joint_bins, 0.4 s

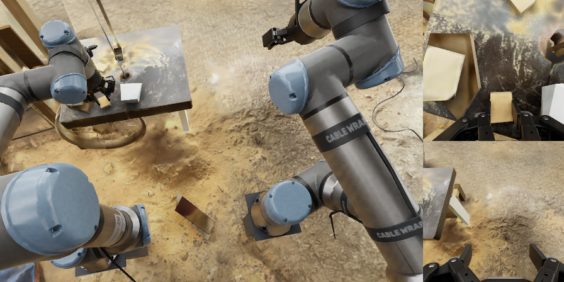R joints -72 -54 -112 -76 83 16, 380 -350 924, 47 1 -88, 0 -100 -1, 87. L joints -84 -88 -117 -63 91 -11, 466 221 680, 4 3 -100, 29 -96 -1, 34. Camera -88 -70 1455, 39 -7 -92, -18 -98 0

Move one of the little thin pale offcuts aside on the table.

128 128 128 128 128 128 254 128 128 128 129 128 128 151
